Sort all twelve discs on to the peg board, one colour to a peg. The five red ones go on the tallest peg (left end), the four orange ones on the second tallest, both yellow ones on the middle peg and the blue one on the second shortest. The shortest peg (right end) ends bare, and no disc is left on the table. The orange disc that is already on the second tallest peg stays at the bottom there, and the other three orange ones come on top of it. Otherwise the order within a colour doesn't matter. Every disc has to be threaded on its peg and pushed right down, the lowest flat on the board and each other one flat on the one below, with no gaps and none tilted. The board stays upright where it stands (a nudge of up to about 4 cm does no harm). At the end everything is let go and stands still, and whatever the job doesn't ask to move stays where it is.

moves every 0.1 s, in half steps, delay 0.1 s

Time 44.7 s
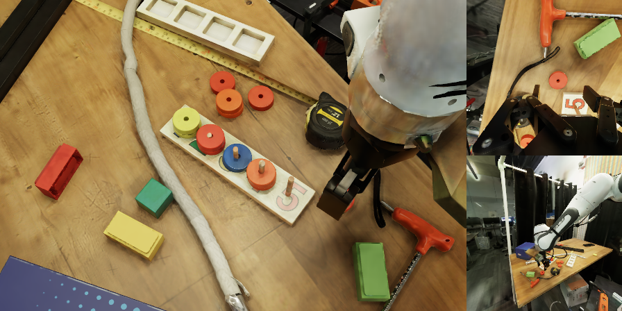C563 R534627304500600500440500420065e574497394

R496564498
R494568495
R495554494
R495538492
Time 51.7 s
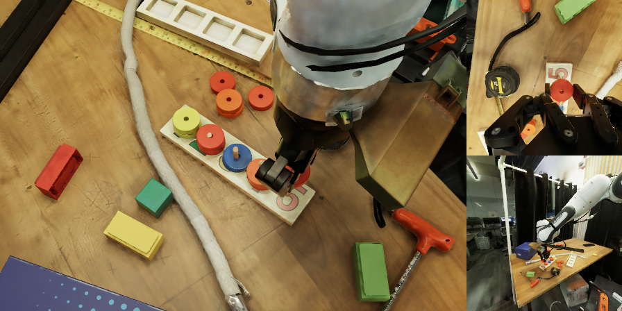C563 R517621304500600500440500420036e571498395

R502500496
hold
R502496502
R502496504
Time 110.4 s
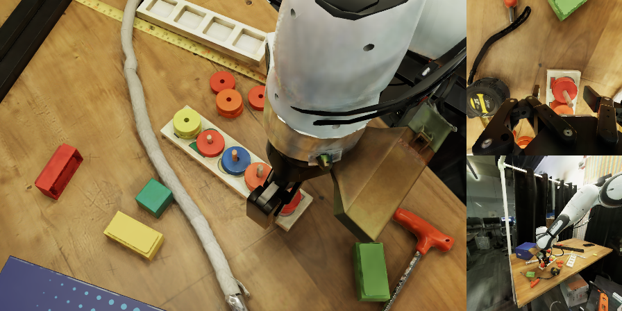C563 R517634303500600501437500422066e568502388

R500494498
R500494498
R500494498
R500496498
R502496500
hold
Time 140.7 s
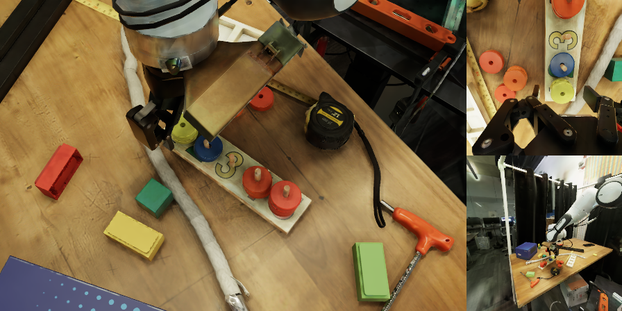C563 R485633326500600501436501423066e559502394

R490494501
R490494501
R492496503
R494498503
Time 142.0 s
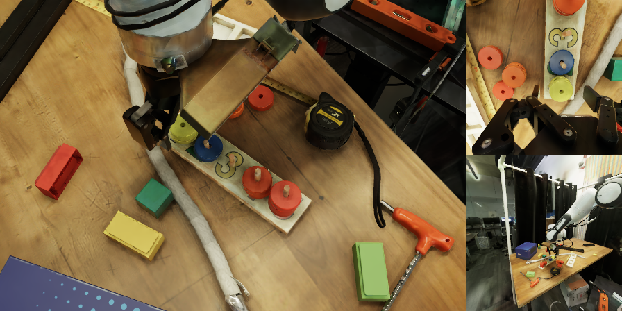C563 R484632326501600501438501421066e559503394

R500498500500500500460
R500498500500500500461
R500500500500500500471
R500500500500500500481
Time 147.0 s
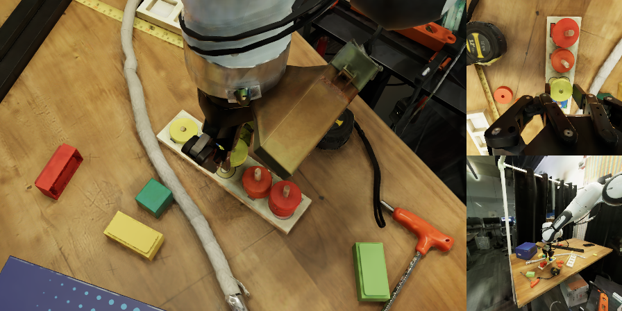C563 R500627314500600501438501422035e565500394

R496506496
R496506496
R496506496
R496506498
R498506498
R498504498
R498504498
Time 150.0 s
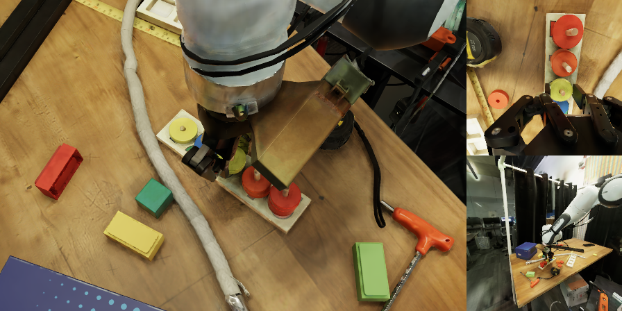C563 R500633314500600501438501421035e563502391

R502514500
R502506500
R504502500
R504502500
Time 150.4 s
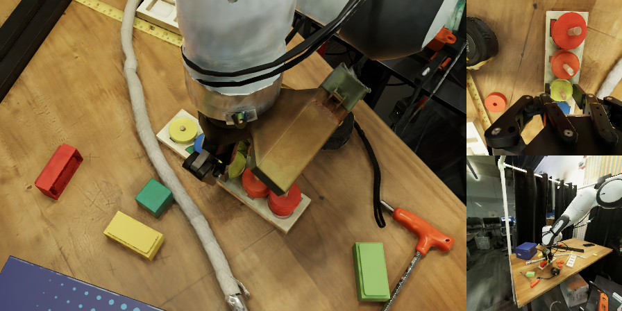C563 R499635314500600501438501421035e562503390

R504502500
R504504500
R504502502
R504502502
R504502502
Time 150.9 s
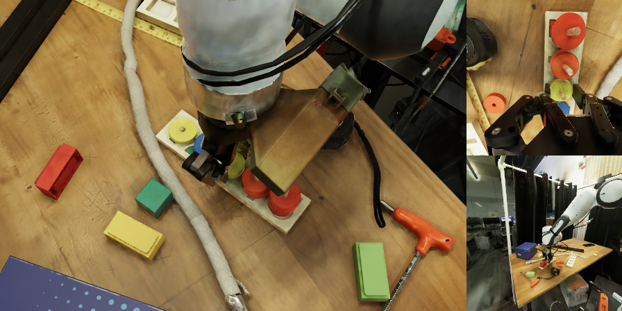C563 R499635314500600501438501421035e562503390

R504502502498500500530
R504502502500500500530
R504490504500500500530
R502474502500500500521
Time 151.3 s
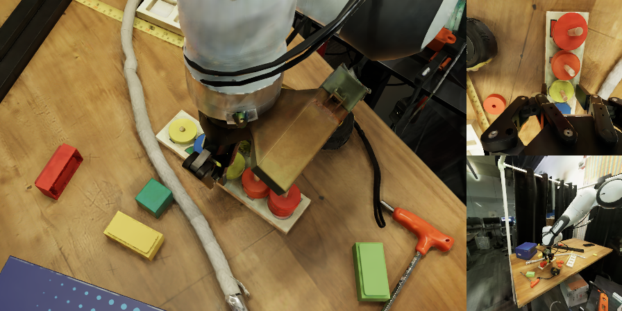C563 R500636314500600501438501421054e563503390

R498460502500500500512
R494450503
R474456524
R454464544
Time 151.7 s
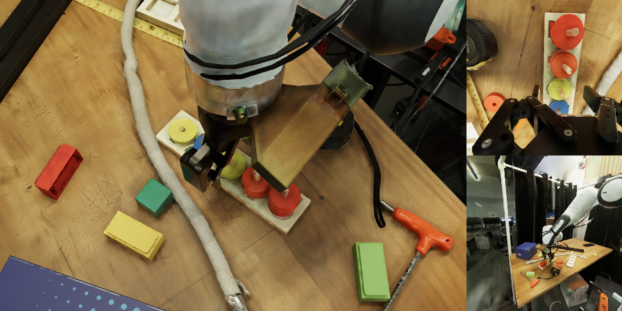C563 R499632314499600499438499421066e563502391

R430474566
R413480579
R426484568
R446484549
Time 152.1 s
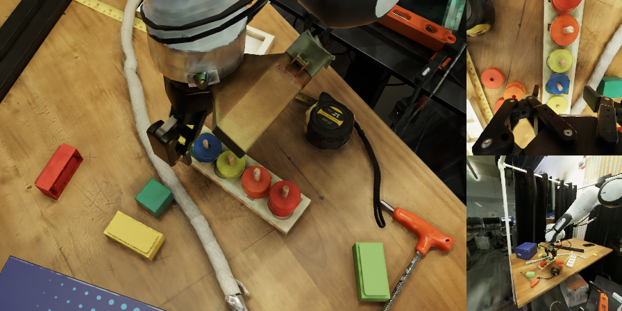C563 R487631324499600499438498422066e561502394

R472496524
R489508507
R498518500
R498524498
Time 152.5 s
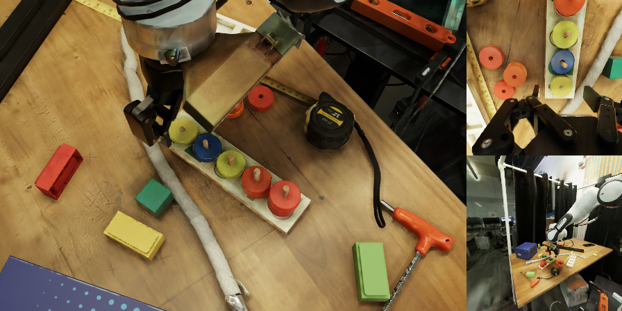C563 R484632327499600499438499422066e559502395

R496518496
R493510493
R491502491
R491496491
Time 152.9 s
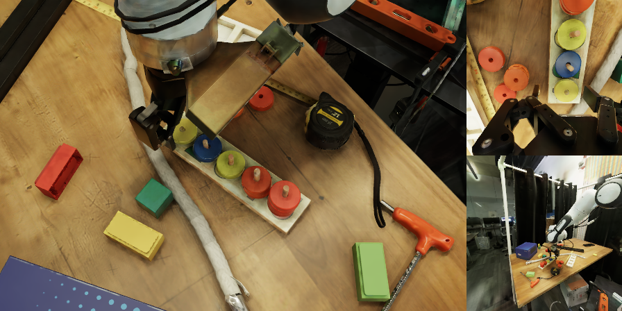C563 R485635328501600500438501422066e558503394

R491494491
R491494491
R491496491
R495498494
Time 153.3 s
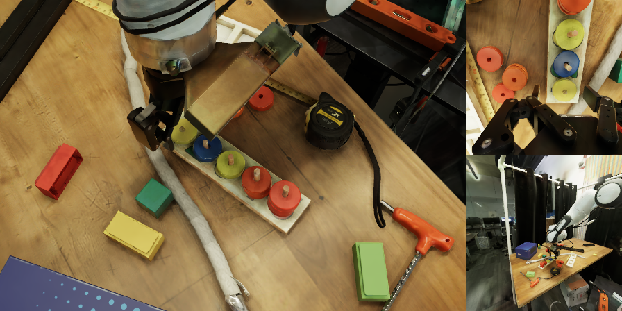C563 R484634327500600500438500421066e558503393

hold
hold
hold
R501498506
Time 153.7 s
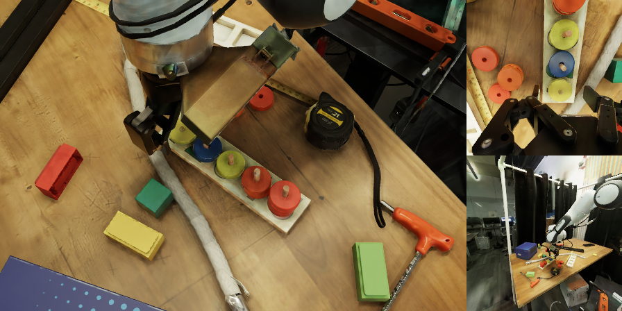C563 R484635326500600500438500421066e558504393

R502498504
R502498504
hold
hold
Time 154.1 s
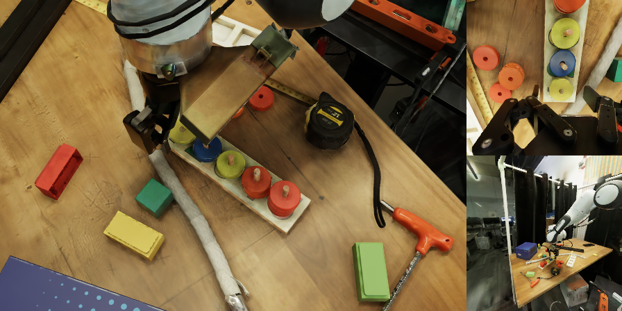C563 R484635326500600501438501421066e558504393

hold
hold
R502498500500500500460
R502498500500500500460
R502498500500500500461
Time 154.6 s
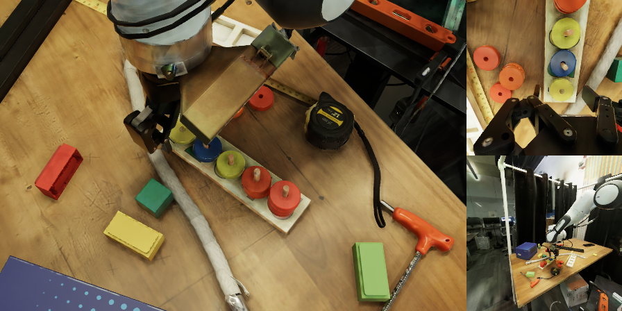C563 R484635326500600501438501421053e558504393

R500498500500500500471
R500498500500500500481
R500498502500500500489
R500498502500500500489
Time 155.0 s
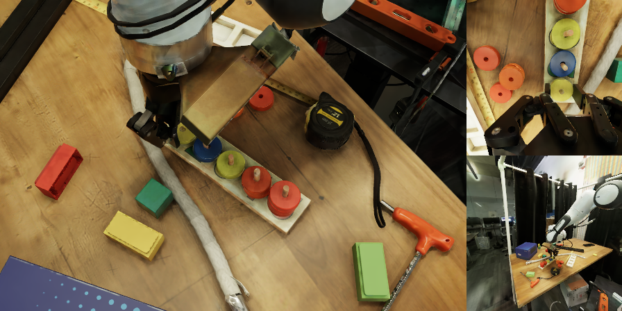C563 R484635326500600501438501421035e558503393

R500498502500500500489
R504486504
R505474506
R506448505
R504426502
R519432488
R534446475
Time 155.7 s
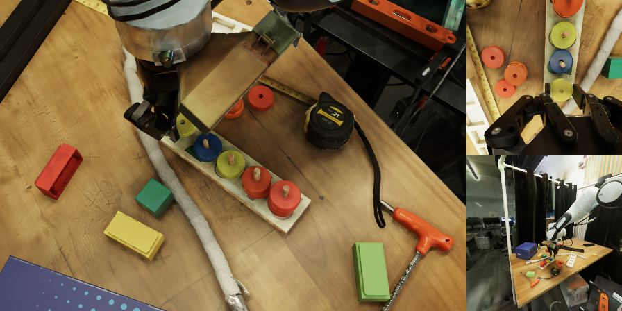C563 R484627326501600500438501421035e560502395

R562472453
R584490435
R584504437
R573508448
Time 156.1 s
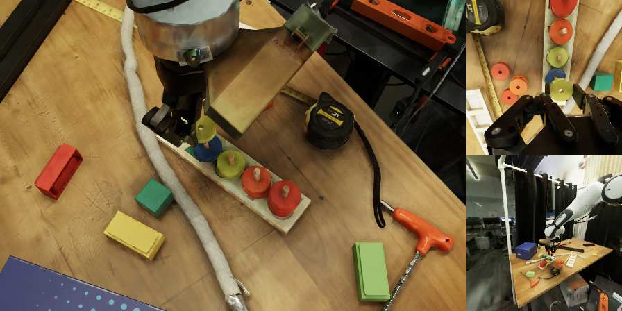C563 R494623317502600500440501420035e564500395

R542516476
R516524495502504504490
R501522506502504504490
R495520506502504504490
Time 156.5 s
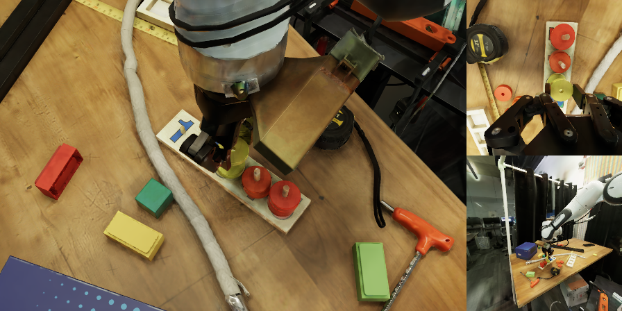C563 R501624314503600500440502420035e565500394

R492516501499504506490
R492512501499504506490
R492512501499504506490
R492512501499504506490
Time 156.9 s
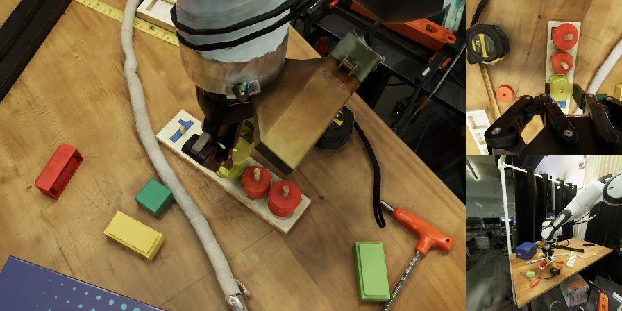C563 R501625314503600501439502420035e565500394

R492510499499504506490
R494508497
R496504498
hold
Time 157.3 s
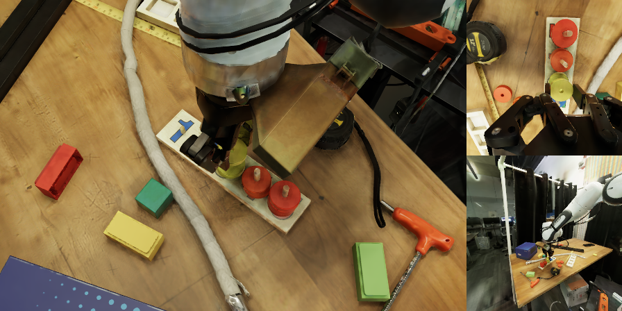C563 R500626314500600501438500421035e565500394

hold
hold
hold
hold
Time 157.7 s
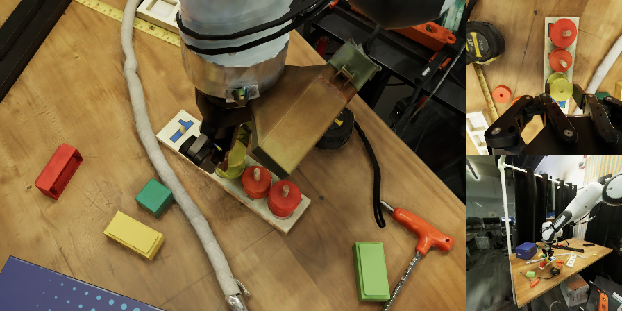C563 R500627314500600500438500421035e565500394

R502502500
R502504498
R502506498
R502506500
R502506500
R500506500
R500504500
R500504500
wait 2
R500502500
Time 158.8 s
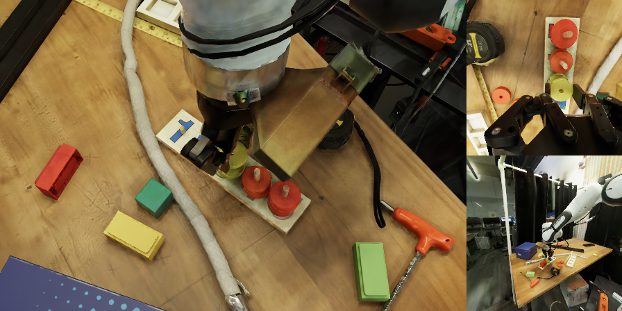C563 R500628314500600500438500421035e565501393

hold
R500502500
hold
hold
hold
R500502500
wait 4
R500502500
hold
R500504500
R500504500
R500504500
R502512502
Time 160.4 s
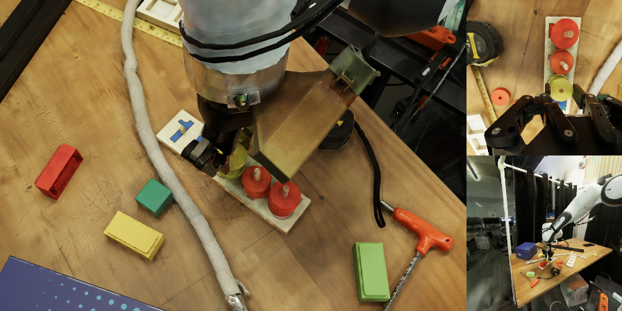C563 R500628314500600500438500421035e564501393

R504522504
R504524502
R502524500
R500516498
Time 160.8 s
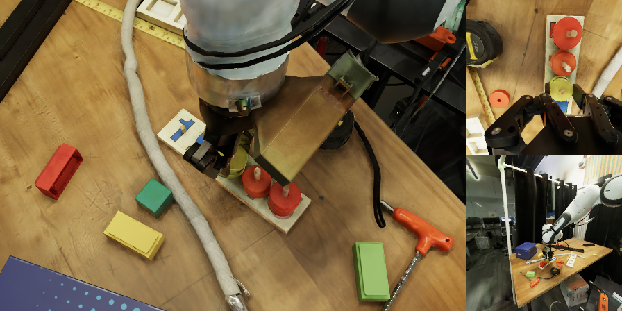C563 R500631314500600500438500421035e564501392

R500508498
hold
hold
R500500498500500498530
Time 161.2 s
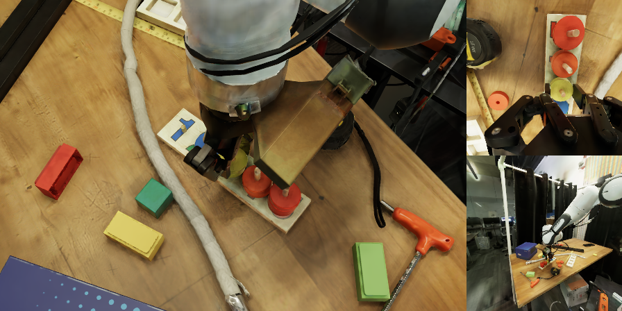C563 R500632314500600501438500421035e563502391

R500500498500500498530
R500488498500500498530
R500476498500500500521
R499450506500500500512
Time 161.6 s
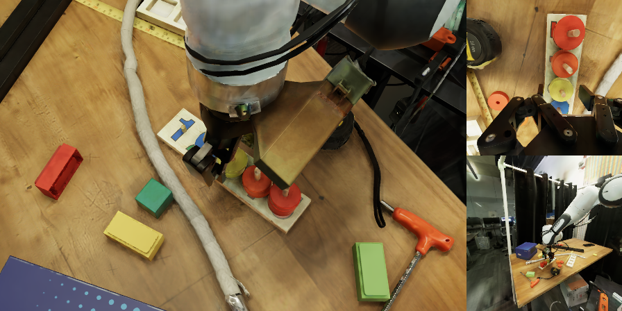C563 R500632314500600500438500421063e564502392

R501428514
R501428552
R500438590502502498500
R501458629
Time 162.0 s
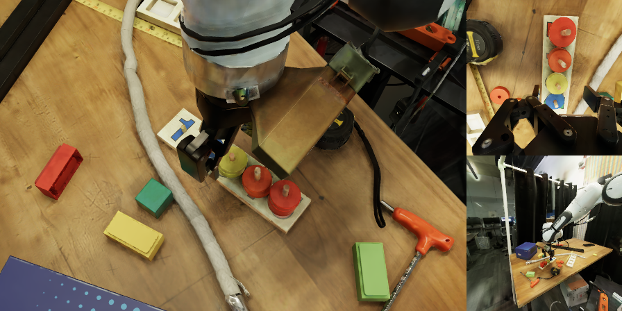C563 R499625316499600499437498422066e566499396

R503474653
R508484635
R511490605
R513494563
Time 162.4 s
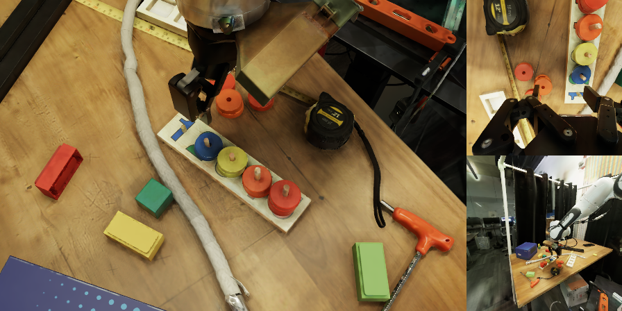C563 R497624334500600501435501424066e569495404

R511500535498494500500
R508498519498494500500
R503496512498494500500
R501492510498494500500
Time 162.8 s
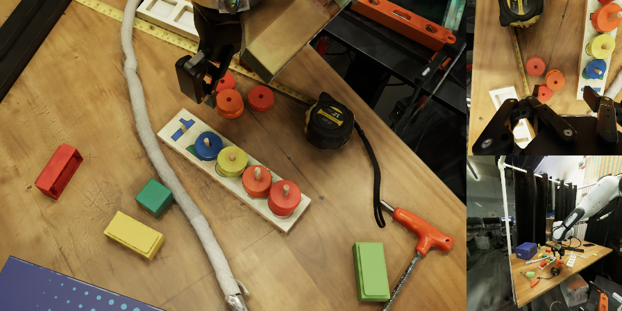C563 R499625337501600501435501424066e570494406

R501490510498494500500
R501490510
R501490510
R501490508
R501492506
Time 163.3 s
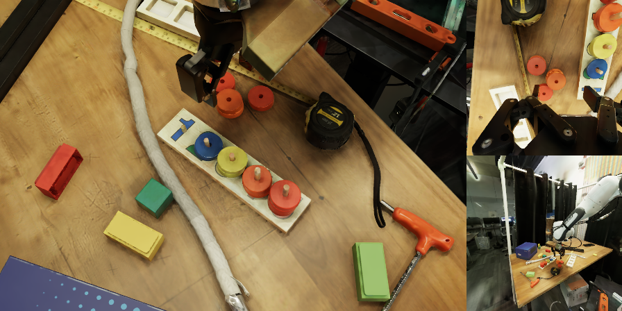C563 R498625338500600501437501423066e570494407

R502494504
hold
hold
hold
